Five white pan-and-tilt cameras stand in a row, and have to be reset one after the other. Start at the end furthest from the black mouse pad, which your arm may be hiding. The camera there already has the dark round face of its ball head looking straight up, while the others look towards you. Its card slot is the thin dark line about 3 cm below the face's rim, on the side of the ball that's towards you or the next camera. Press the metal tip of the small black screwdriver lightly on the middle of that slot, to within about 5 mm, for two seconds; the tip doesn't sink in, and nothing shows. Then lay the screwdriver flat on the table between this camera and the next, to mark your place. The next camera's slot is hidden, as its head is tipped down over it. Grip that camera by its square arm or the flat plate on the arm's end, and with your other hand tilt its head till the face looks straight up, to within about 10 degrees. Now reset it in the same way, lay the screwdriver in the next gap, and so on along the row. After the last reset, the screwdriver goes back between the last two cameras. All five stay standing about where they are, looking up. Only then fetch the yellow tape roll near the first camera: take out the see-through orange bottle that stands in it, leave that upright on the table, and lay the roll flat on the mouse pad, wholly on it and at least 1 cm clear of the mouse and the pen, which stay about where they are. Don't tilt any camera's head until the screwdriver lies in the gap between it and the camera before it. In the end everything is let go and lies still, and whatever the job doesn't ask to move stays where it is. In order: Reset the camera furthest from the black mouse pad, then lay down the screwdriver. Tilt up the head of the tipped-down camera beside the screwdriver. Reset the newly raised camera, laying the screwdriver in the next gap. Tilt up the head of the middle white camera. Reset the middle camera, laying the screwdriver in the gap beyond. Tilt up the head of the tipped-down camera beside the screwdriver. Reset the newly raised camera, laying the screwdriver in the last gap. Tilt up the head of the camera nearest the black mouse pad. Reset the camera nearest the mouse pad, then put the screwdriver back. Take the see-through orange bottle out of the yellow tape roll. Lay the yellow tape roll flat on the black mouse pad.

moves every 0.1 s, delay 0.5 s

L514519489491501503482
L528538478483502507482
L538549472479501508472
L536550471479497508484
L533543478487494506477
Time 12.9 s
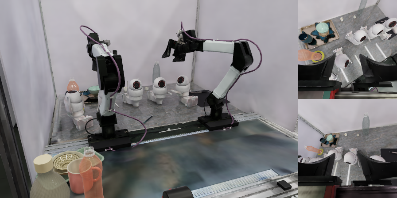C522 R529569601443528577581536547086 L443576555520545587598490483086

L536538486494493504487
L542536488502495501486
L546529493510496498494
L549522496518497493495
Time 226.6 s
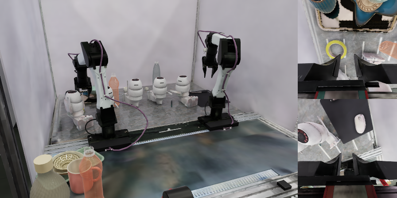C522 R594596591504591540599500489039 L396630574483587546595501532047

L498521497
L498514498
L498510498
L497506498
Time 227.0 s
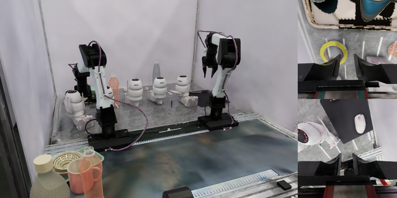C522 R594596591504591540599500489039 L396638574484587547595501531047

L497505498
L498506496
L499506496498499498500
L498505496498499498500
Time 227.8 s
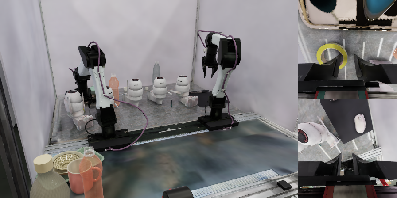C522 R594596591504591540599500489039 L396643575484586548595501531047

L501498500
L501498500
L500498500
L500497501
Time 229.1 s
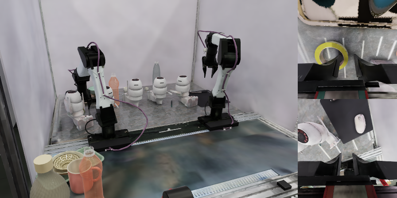C522 R594596591504591540599500489039 L396644573485588546595500532047

L499499496500500500479
L500499496500500500473
L500499496500500500487
L500500496500500500491
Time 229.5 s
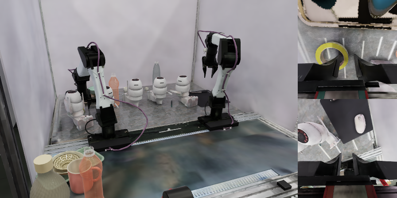C522 R594596591504591540599500489039 L395644574485587546595500532047

L501500497
L501500497
L501500497
L501500497500500500483
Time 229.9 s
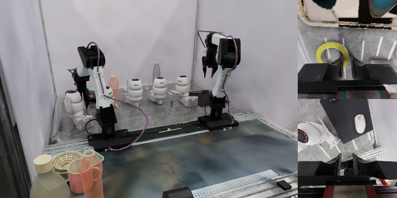C522 R594596591504591540599500489039 L395644573484587546595500532017

L501500497500500500483
L501500497500500500484
L500500498
hold
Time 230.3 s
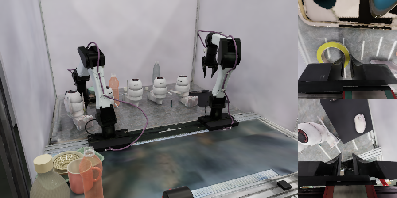C522 R594596591504591540599500489039 L395644573484587546595500532017

L499492499
L499485499
L499478500
L498471502
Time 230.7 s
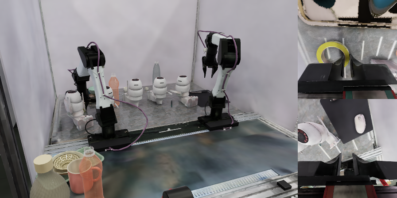C522 R594596591504591540599500489039 L396644573485588546595500532016

L501451507503498500490
L504431512505497499490
L511416518511495499490
L519409523516494499490
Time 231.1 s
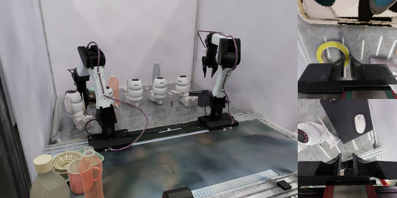C522 R594596591504591540599500489039 L396642571486588545595499532016

R483492513508499509500 L530414523520494497490
R465484525516497518500 L539419524522495495490
R451476534522495526500 L545423523524496493490
R444470537526494530500 L547423523526497492490
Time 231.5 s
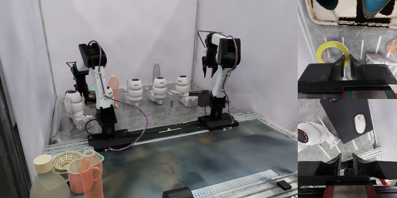C522 R594596591504591540599500489039 L396624574483585550594498535016

R441466536526492531500 L553423520528499491490
R439463534526491531500 L557424517529501490490
R437461531524488532500 L562430512529504489490
R437460528524487532500 L565437508528507487490
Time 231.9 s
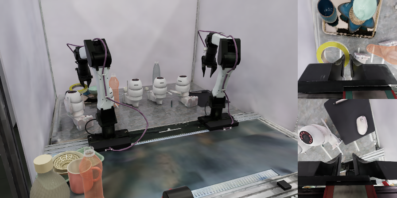C522 R589595595496588547599510490039 L404603578482575564592491537016

R437459522522485533500 L570449503526510486490
R436458517522484533500 L573455500525512485490
R435458510520482533500 L576462495524514484490
R435458504520480533500 L577463492524516482490
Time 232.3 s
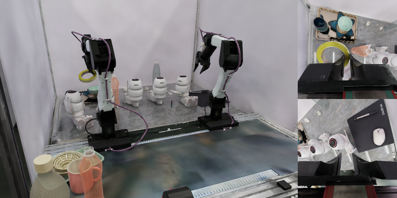C522 R572589604468570563592540502039 L423579579489555583592473530016

R437461495518479533507 L576465488524517480490
R439463488517477532507 L576467485523517479490
R443466479516476531509 L574469481522518477490
R447467472516476530505 L572468479521519476490
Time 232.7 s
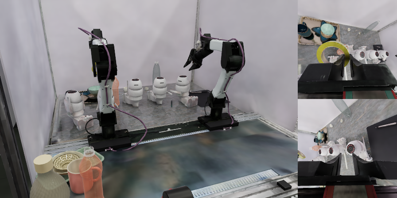C522 R557585607446552566578560517039 L443570575504539592590459514016

R454471464515476528508 L566467479520519475490
R459474459514476527505 L562466479520520474490
R466475453514476526507 L559466478518520473490
R471476449514477525505 L557465476517521472490
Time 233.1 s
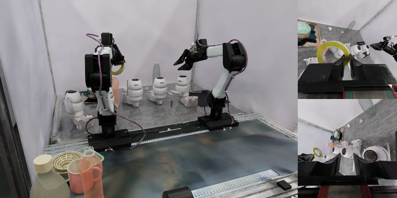C522 R538583604422526556552578536048 L469566565530518594580442485016

R478475442514477524507 L554464474516522472490
R483473438515478524500 L551463472516522471490
R487476437514480522500 L545474476512520476490
R488480437513482521500 L542484479508519480490
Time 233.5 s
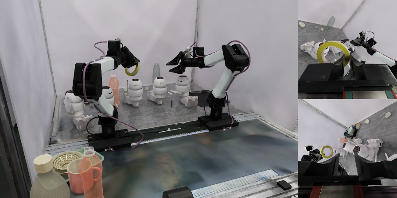C522 R527583594409506542528584547055 L486564558549500587563431465016

R485486444509485516500 L528488489505512486490
R482490453506488512500 L515486494504507490490
R487488474505494509500 L506482497505503492490
R494488490504499507500 L502479496506502493490
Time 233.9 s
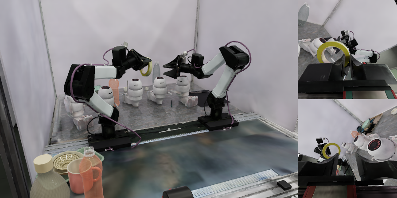C522 R519582574403485519498583555061 L504561548566478572534424445016

R500489501503503505500 L503483497505501494490
R501491503503503504500 L503487498503501495490
R501492502502502504500 L503490499503501496490
R501492502503502503500 L502494501
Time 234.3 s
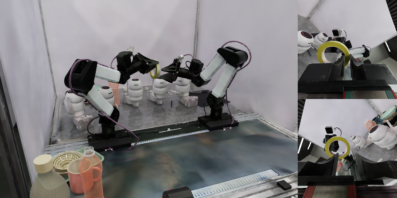C522 R514582559403477503483581556061 L509563547570476567526421444016

R501493501502501503500 L501497502
R501496500 L500498502
R501497500
hold
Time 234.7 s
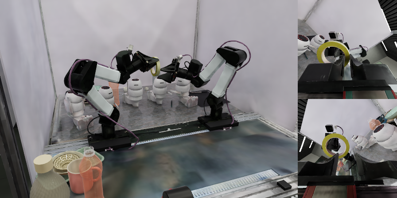C522 R514581559403475504482580557061 L509560546570470565522423441016

hold
hold
hold
hold
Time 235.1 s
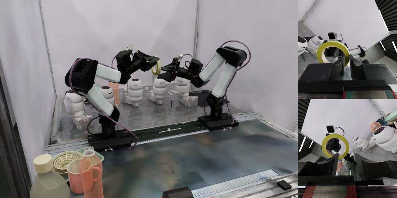C522 R514580559404473505481578559061 L509559546570469564521423440016

hold
hold
R489500502500501499491
R480498503500501499491
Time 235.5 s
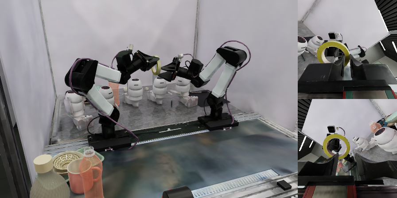C522 R514579559404472504480578559061 L509559546570469564521423440016

R475496504500502499490
R473490504
R477485504503502502500
R479485504503501502500
R485488504503501502482
R490489503503501502482
R494490503504501502487
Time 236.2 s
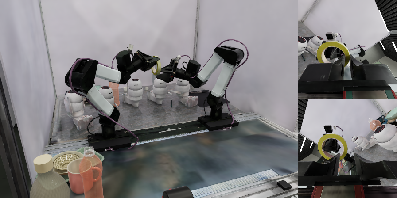C522 R509581558403475505482580556050 L509559546570469564521423440016

R495489503504501502500
R495489502504501502500 L500498499
R495490502504501502500 L500498499
R496491502503500501500
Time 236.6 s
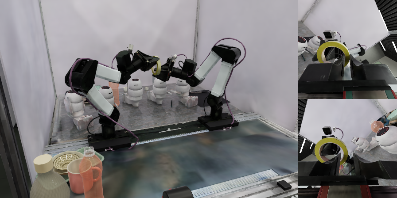C522 R505580559403475505482581556033 L509559547570469565521423440016

R498495501502500500490
R499499500501500500490
R500501499500500500492
hold
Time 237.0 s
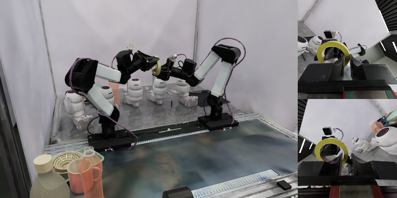C522 R504579559404473505481579558032 L509559547569469565521423440016

hold
hold
R501500499500500500491
R501500500500500500491
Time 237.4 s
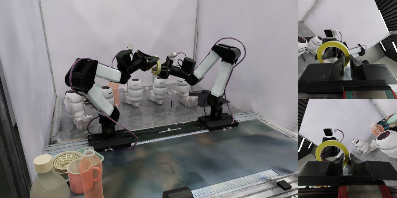C522 R504577560404473505481578559022 L509559547569469565521423440016

R501500500500500500493
hold
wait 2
R501500500500500500483
hold
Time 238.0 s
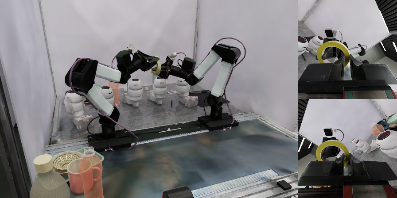C522 R504577560404473505481578559017 L509559547569469565522422441016

hold
hold
hold
hold
hold
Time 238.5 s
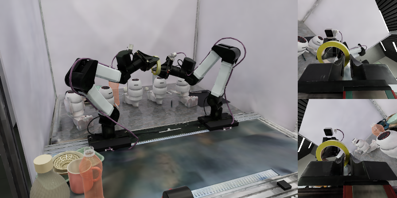C522 R504577560404473505481578559017 L509559547569469565521422441016

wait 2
L500500499500500500529
L500500499500500500528
L500500500500500500526
L501503502
L502506504
L502505503
L502504502
L495505495498502501500
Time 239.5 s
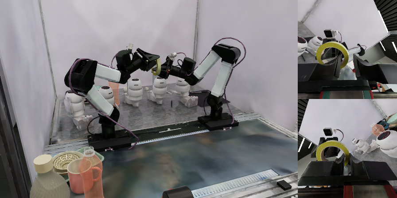C522 R504577560404473505481578559017 L509557546569467565521423439043

L488508489497503502500
R511505500499497498490 L476507481497506502500
R521509501498495496490 L466511476496507502500
R531511523500504491490 L460516483496503502506
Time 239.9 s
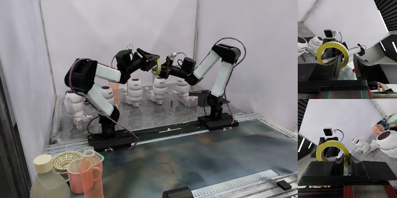C522 R504577559404473505481578559017 L509559546569469565521423440043

R535510544502513487490 L461520491494500503506
R532506554503519483490 L477521497493501503505
R528507556504521481490 L492524500491503503500
R523506553503520479490 L504525499490506502500
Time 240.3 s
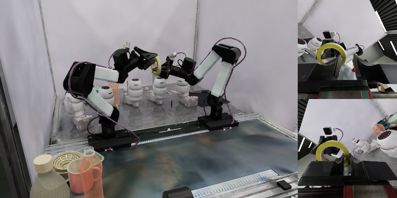C522 R506578559404474504481578560016 L502554542569464563519425436043

R524504553503520478490 L505524500491505502500
R527506551501520476490 L504522502492503502500
R531505549500521475490 L503521503492502502500
R535505547499521474490 L502518503493501502500
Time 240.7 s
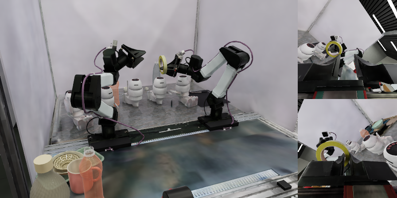C522 R518579574404484521501576565016 L490552540566462565522428435049

R538504545499521473490 L501512502495500501500
R541504544499521472490 L500506501
R542503543499521472490
R544505544499520471490 L499498500
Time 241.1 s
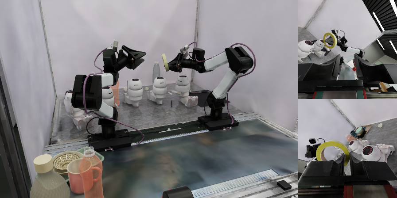C522 R526578589408501539529570565016 L491555539569465564520425437049

R546506545500520470490 L499497499
R548504548502520470490 L500497499
R549501550504519470490 L499497499
R550498553506519470490 L500498500
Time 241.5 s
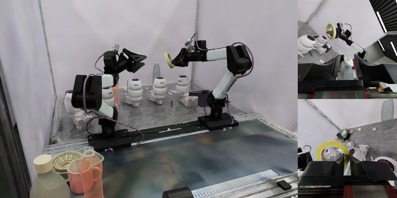C522 R539576604423522560560557556016 L492559540569469565521422441049

R552496556507518470490
R553496557507517470490
R554497558507516470490
R555502557505514469490
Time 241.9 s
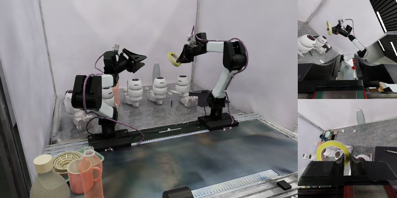C522 R550577615441538571580539546016 L491558540569469565521422440049

R555507555503511468490
R555517549498506468490
R554526543494502468490
R548537530488496472490
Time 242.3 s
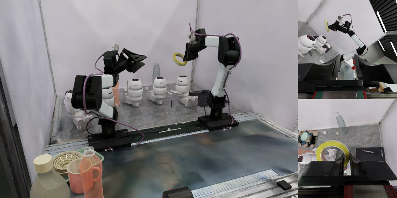C522 R564577631465547581593512533016 L491558540569469565521422440049

R541544520483490476490
R533548507480486483490
R526549499478482489490
R517550490477480495490
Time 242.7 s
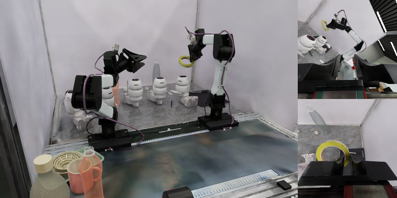C522 R581586647488558581594482528016 L492558540569469565521422440049

R511550486477478500490
R505551482478478505490
R502553480479479509490
R500551482483484510490
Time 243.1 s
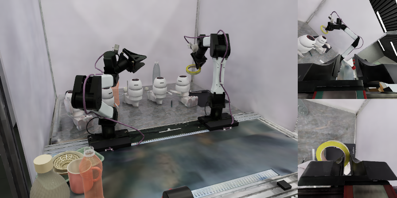C522 R592600649493573568588472539016 L492558540569469565521422440049

R499551484486488510490
R496547483489492509490
R494547480489494508490
R494534486492496507490
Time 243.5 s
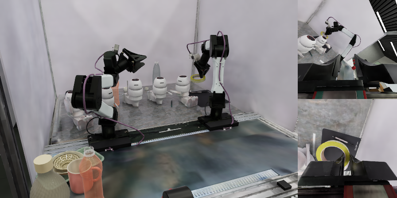C522 R597618643481587545578486561016 L491558540569469565521422440049

R494521494495497505490
R495511499497499505490
R496509498498499504490
R496509497497499504490
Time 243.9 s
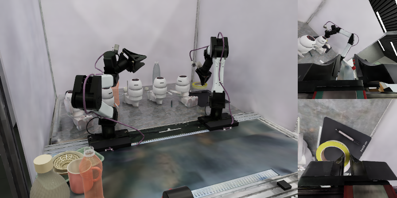C522 R598628638474590535574495567016 L491558540569468565521423440049

R496509497497500504490
R496509496496500504490
R498508496497500503490
R499504497
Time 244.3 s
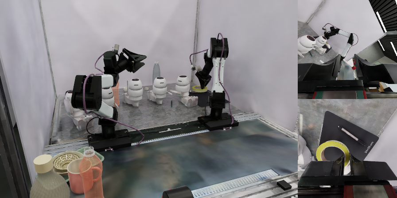C522 R597631638472590533573497569016 L491558540569468565521423440049

R499500498
R499499498
R499499498
R500500498
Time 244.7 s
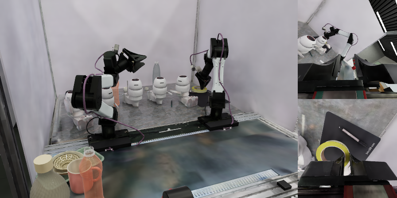C522 R597634637469590531572500569016 L491558540569468565521423440049

hold
hold
hold
R500507501
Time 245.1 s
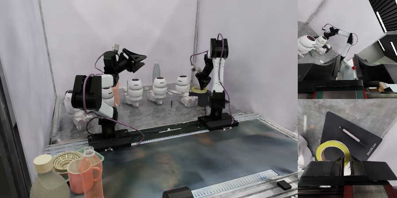C522 R597634637468590531572502569016 L491558540569468565521423440049

R500515504502500499490
R500521504
R501525505
R501522506502500499490
R501518508
R501513507
R501512506502500499490
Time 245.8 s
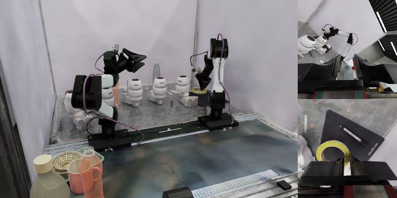C522 R596637636468590530572502569016 L491558540569468565521423440049

R501509505
R501506506
R501504506
R500502505
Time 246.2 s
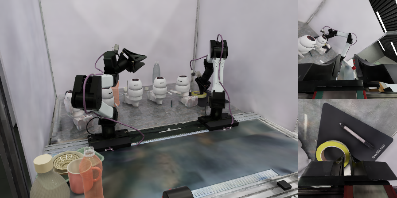C522 R596643635468590529572503569016 L491558540569468565521423440049

R500502505
R500502505
R501502504
R501502503
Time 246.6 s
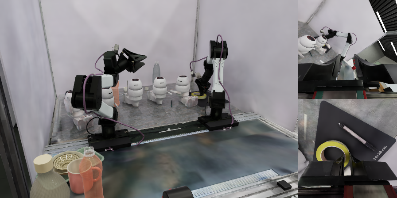C522 R596644635468590529572503569016 L491558540569468565521423440049

R501501502
hold
hold
hold
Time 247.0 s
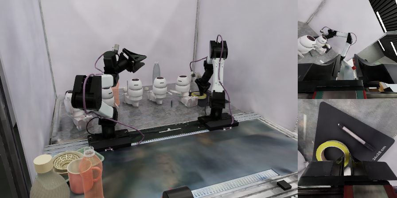C522 R597645636468590530572502569016 L491558540569468565521423440049

hold
R501499499500500500518
R501499499500500500518
R501499500500500500517
